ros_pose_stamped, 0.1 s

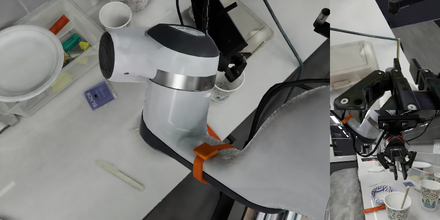R 310 -392 207, -53 -64 -55, -77 64 -1, 22. Camera 319 -20 768, 15 -29 -95, -90 -44 0
pose: {position: {x: 0.3102, y: -0.3921, z: 0.2073}, orientation: {x: 0.373, y: -0.799, z: 0.204, w: 0.425}}
gripper: {position: 0.0215}

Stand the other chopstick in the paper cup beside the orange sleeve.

pose: {position: {x: 0.3341, y: -0.3573, z: 0.2163}, orientation: {x: 0.386, y: -0.833, z: 0.167, w: 0.359}}
gripper: {position: 0.0209}
